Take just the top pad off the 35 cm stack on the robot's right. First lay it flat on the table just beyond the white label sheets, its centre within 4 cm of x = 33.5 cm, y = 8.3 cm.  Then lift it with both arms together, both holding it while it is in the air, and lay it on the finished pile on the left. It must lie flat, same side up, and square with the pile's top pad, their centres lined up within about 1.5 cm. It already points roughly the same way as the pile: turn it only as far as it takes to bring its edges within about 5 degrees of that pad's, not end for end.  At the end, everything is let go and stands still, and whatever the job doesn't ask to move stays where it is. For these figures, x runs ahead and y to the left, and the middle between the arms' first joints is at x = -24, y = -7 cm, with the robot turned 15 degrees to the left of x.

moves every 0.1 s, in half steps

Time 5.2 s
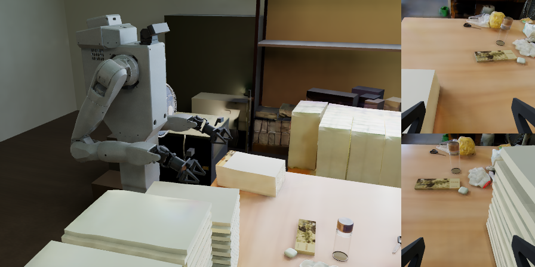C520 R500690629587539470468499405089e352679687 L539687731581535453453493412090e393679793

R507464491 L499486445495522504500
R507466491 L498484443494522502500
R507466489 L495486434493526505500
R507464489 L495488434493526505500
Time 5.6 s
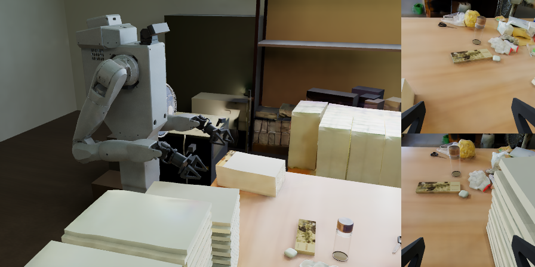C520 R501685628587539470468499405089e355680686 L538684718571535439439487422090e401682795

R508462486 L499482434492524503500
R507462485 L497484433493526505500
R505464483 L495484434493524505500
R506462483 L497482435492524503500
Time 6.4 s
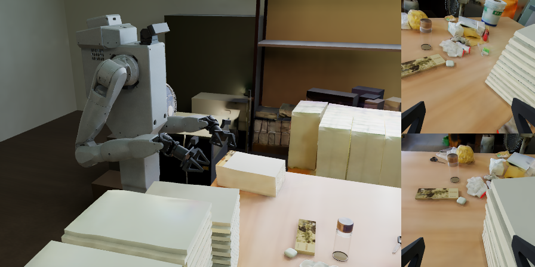C520 R504674623587540471469499405089e361682679 L535678691542531415417474450090e422686793

R506466476500498500500 L492480433491524505500e564506496
R506464470 L491480435491522505500
R504466464 L488480432491522505500
R503464463498498501500 L486478428489524506500
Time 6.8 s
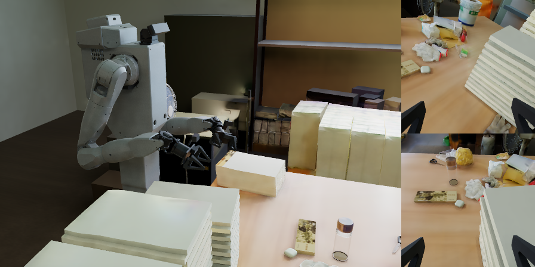C520 R505669618587541473470500405089e364684673 L532675677526527407411468466090e433687790

R504468458e511500438 L485474429489522506500
R503468445498496501500e510498428 L483474432490520508500
R501472440 L476472430488522509500e547500470
R501484455 L485480452492514507500e534498483
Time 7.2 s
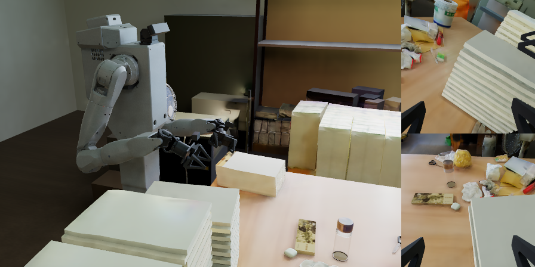C520 R505663608587541474472499404089e367683662 L528670664511521403410461482090e441687784

R500488453499498503500 L484480461493510505500
R498492441501494504500e496486425 L476478458494508507500
R492490415500496504500e491478407 L464478447493512509500
R493488434495498504500 L468480459493510509500
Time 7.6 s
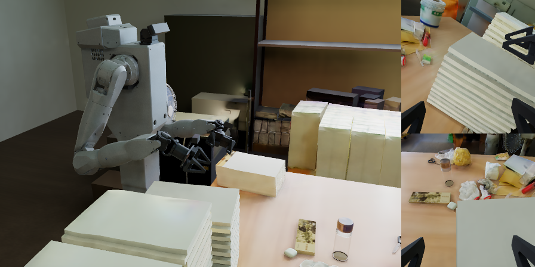C520 R505663596587544478475500403089e366681650 L523667655503518402410457489090e444687779

R491494446500498504500 L471484462500506504500
R485504448505494507500 L461490452505504502500e509500484
R477506425503496508500e474466422 L448490440505506502500e508498480
R482498439498500505500e472466429 L462486461501506502500
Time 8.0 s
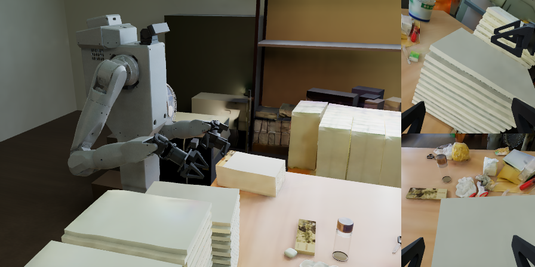C520 R502663586586547482478503403089e365678640 L515666646499520402411455492090e445687775

R480502456498498507500 L470492466504502500500
R474510458503496509500 L461500457510502498500
R467518446506496511500 L443502444514504497500e506498476
R474510452501500508500e467460446 L457494458508504499500e512498485
